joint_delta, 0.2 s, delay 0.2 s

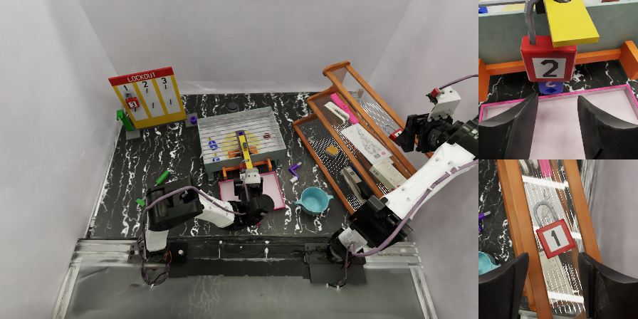R joints -53 80 103 -76 -46 -48, 256 -471 344, 82 10 -57, 17 -98 6, 58. L joints -74 109 46 32 -75 -31, 256 -8 78, 99 6 -14, 6 -100 1, 45. Camera -192 2 962, 51 2 -86, 1 -100 -2

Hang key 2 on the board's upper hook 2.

R500499500500500500501 L526519483591524577501
